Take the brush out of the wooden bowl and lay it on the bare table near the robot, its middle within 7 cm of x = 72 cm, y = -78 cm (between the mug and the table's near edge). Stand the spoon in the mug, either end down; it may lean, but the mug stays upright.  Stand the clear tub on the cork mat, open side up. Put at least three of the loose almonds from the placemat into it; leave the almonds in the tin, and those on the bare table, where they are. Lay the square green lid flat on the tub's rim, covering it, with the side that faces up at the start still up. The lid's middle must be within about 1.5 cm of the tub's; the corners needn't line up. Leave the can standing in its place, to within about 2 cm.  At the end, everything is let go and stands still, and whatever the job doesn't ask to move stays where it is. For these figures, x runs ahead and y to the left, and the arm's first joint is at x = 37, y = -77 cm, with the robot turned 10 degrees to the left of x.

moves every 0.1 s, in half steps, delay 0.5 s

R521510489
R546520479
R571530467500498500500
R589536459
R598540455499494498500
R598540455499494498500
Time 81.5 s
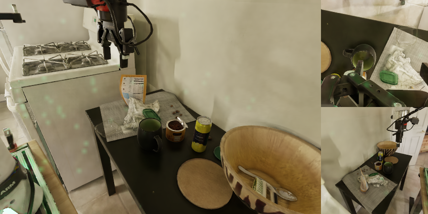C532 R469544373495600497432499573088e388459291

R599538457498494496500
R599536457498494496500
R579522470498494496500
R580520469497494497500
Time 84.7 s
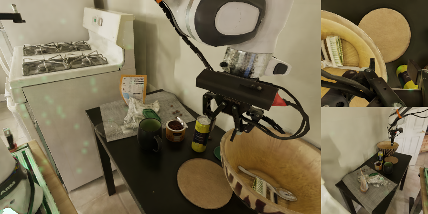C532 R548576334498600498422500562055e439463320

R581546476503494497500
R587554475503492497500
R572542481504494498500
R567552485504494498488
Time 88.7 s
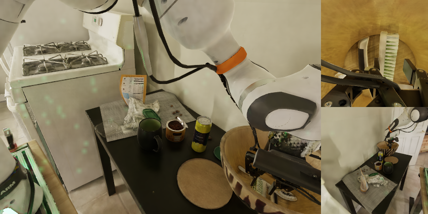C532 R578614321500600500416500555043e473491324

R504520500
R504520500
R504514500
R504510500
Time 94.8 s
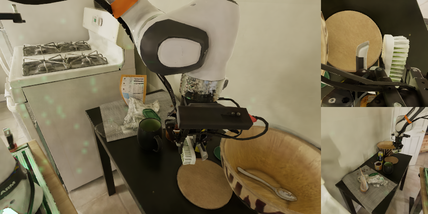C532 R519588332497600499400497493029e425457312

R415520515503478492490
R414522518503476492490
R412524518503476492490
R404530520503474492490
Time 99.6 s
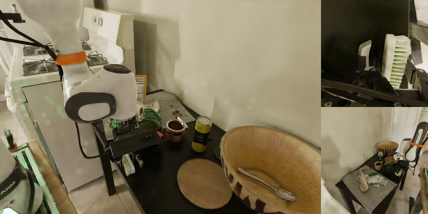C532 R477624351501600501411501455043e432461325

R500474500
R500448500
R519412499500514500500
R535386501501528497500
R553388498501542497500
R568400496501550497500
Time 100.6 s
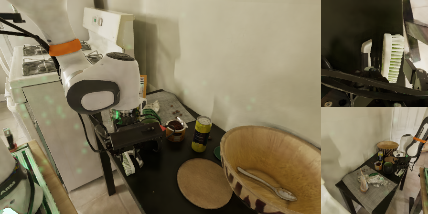C532 R479613351499600500407499463043e421457317

R585448487498560501500
R585446487496560502500
R586448489496560502500
R587452490498560501500
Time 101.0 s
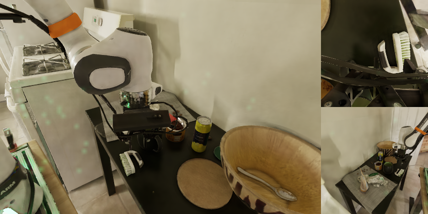C532 R489601350500600501401500489043e414455310

R587458490498560501500
R589466490497560503500
R589474492497560503500
R592480493497560503500
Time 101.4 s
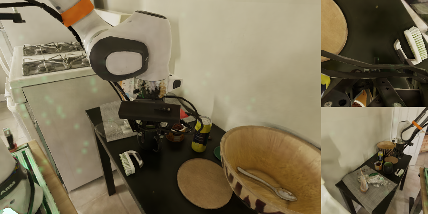C532 R500592348500600501402500518043e414455310

R593486494497560503500
R594490496500562504500
R594494496500562504500
R594496498500562504500
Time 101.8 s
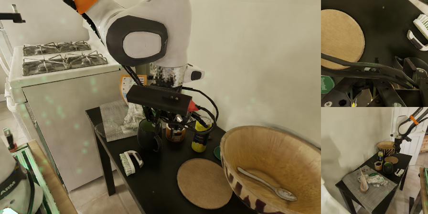C532 R510584346501600501411501545043e415455310

R595502500500562504500
R596506502502562504500
R596510502502562504500
R595514500502562504500
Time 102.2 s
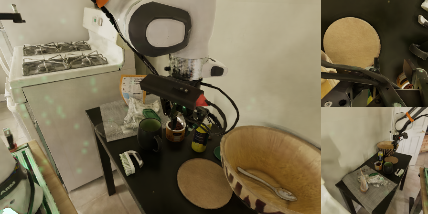C532 R521580344502600500427501568043e421456312

R597516499502562504500
R598518501502562504500
R598518501502560504500
R598518501502560506500
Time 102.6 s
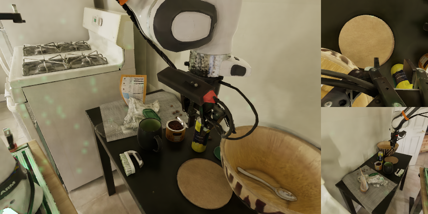C532 R533578343502600500450501586043e428458315

R596520502502560506500
R598522501502562504500
R598528501502562504500
R597534504502562504500
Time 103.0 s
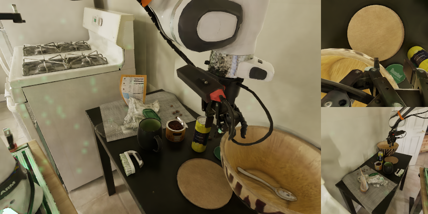C532 R544577341502600500476501597043e436461318

R597542504502562504500
R596548502502560504500
R596560502502560504500
R593572501502560504500
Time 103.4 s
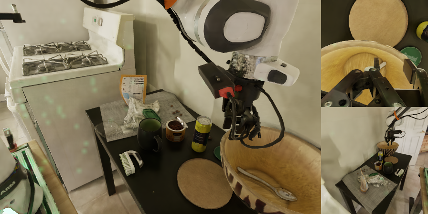C532 R555578339502600500505500600043e445466321

R585586502502556504492
R573594505500548504492
R561592505500538504493
R551582509501532502500
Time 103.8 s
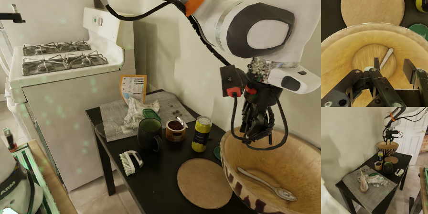C532 R566581338502600500533500594043e454472324

R541560509503522501500
R538550508502520499500
R535544507502518499500
R533542506502516499500
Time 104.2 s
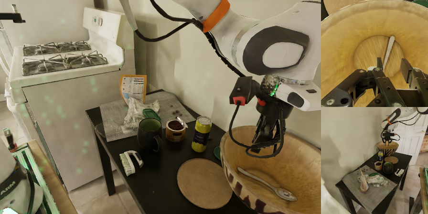C532 R575591337500600499555500584035e462480327

R529544508502514499500
R526544506502514499500
R526542506502512499500
R526542506502512499500
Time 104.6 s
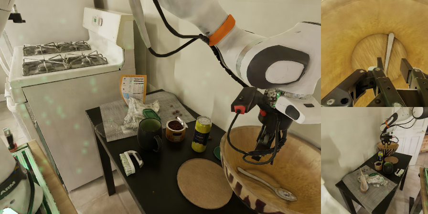C532 R578596337500600499562501579034e467485329

R526540506504512498500
R525536507504510498500
R523530508504508498500
R521526509501506497500
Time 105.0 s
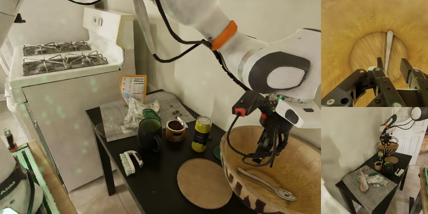C532 R579599337499600499565501576034e469487329

R519524510501506497500
R516524508501506497500
R516524508
R514524507
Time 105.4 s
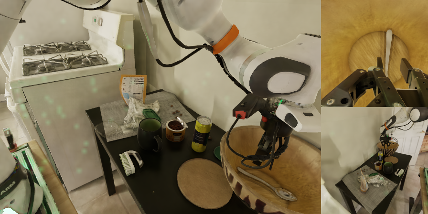C532 R580601337499600499567501574034e470489329

R511518506
R508510503
R505500502
R500494500
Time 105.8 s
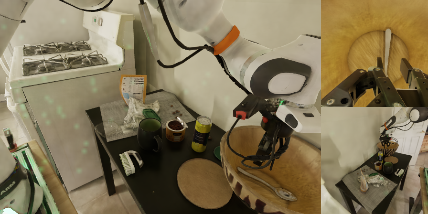C532 R581602337499600499568501573034e471490330

R497492499
R495494498
R493496499
R494496500
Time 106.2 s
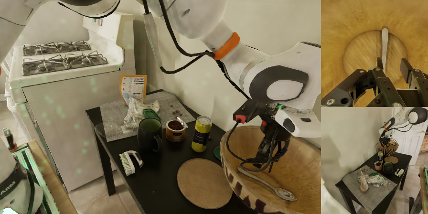C532 R583605338500600500569500572034e472492330

R494498500
R494498500
R494498500
R494498500
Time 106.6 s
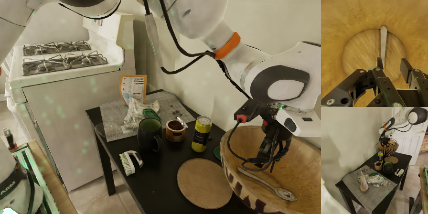C532 R583605338501600500569500572034e472492330

R494498500
R494498500
R493498499
R493498499
R495498498
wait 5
R496522500501496502500
R494544500501494502500
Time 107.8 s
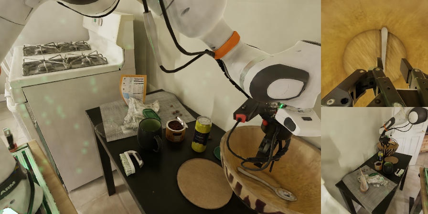C532 R583604338500600500569500572034e472492330

R494562500500492500500
R499572503502492499500
R506570504501492497500
R512564504502492495500
R517546504502494495500
R517538506502494495500
R517532506502496495500
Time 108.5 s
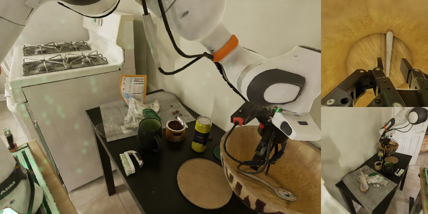C532 R580609337498600499569502573034e472493331

R519532505504496494500
R519534505504496494500
R519536505504496494500
R517536506502496495500
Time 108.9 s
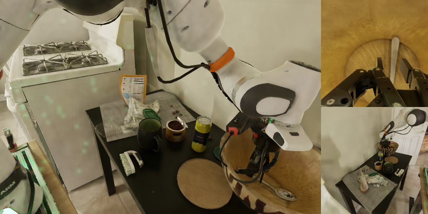C532 R579616337497600498568503574034e474495331

R517532506503496497500
R519524505503496497500
R521518504504496494500
R521514504504496494500
